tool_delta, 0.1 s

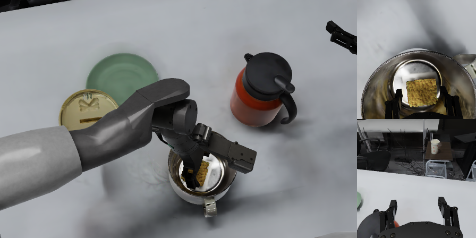R 310 565 418, -46 26 85, 88 3 47, 72. L 48 814 204, 25 96 -13, -32 -4 -95, 67. Camera 870, 0 93 37, 100 0 0

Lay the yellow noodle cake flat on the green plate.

L499501510500500500499
